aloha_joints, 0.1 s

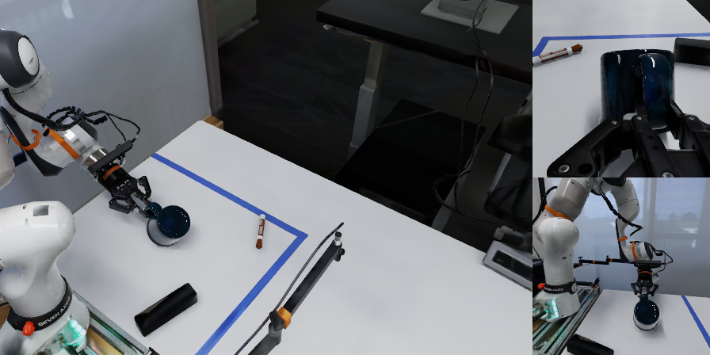R joints 53 30 -14 -132 -41 104 -17, 355 55 95, -2 -92 -39, -100 4 -3, 26. Camera -149 -704 1045, 59 41 -70, 57 -82 0
[0.922, 0.529, -0.239, -2.298, -0.712, 1.808, -0.302, 0.29]

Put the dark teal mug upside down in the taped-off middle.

[0.866, 0.500, -0.219, -2.371, -0.706, 2.027, -0.321, 0.00]
